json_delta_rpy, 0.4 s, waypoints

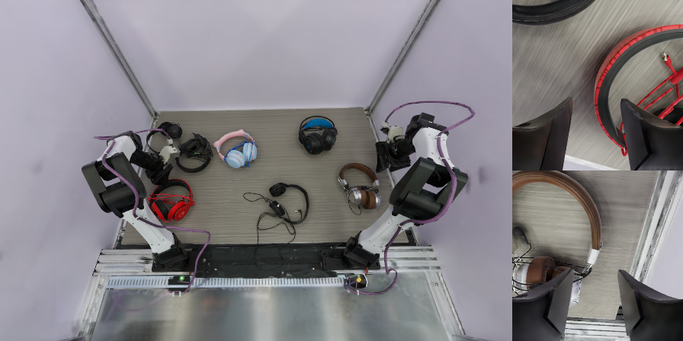R 318 -478 114, 26 3 -97, 8 -100 -1, 50. L 319 415 53, 9 -40 -91, -81 -57 17, 50. Camera -117 14 855, 51 2 -86, -1 -100 -2

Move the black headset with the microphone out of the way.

{"right": {"position": {"x": 0.1, "y": -0.1, "z": 0.2}}, "left": {"position": {"x": 59.5, "y": -139.6, "z": 49.2}, "rotation": {"roll": 17.5, "pitch": -12.0, "yaw": -3.2}}}
